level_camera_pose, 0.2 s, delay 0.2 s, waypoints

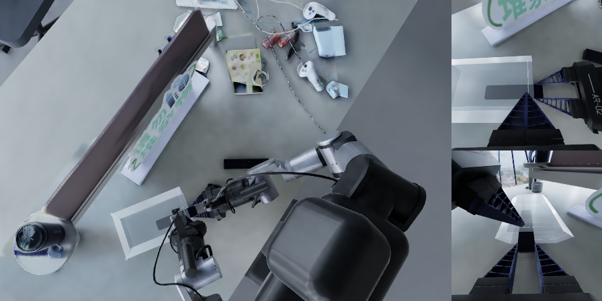R -114 1219 6, -87 36 -35, -38 0 93, 36. L -140 1181 -16, -24 76 60, 93 0 37, 2. Camera 1249, 0 98 19, 100 0 0
R471805251413536465462500593036 L465795246476576560593500537002

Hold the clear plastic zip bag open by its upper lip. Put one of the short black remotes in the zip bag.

R460807247414536465462500593049 L465794246476576560593500538000
